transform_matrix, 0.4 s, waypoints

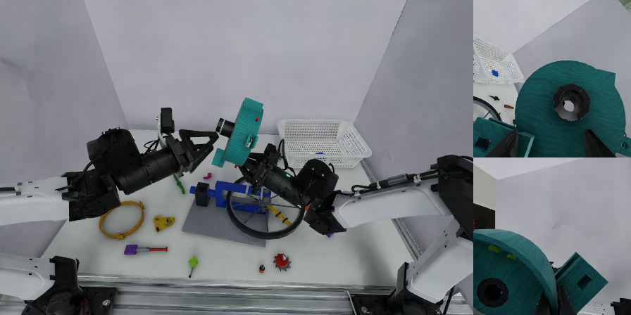R 241 8 308, 47 85 26, -2 30 -95, 8. L 222 70 358, 57 -82 7, -47 -26 85, 54. Camera -174 11 666, 75 0 -66, 2 -100 2
right matrix: 0.885 -0.021 0.465 0.241 -0.438 0.299 0.848 0.008 -0.157 -0.954 0.255 0.308; gripper: 0.008
left matrix: 0.675 -0.468 0.571 0.222 0.515 -0.255 -0.818 0.070 0.528 0.846 0.069 0.358; gripper: 0.054

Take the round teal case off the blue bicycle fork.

right matrix: 0.883 -0.027 0.468 0.241 -0.442 0.283 0.851 0.010 -0.155 -0.959 0.238 0.303; gripper: 0.000
left matrix: 0.653 -0.483 0.584 0.223 0.562 -0.208 -0.801 0.071 0.508 0.850 0.136 0.380; gripper: 0.053
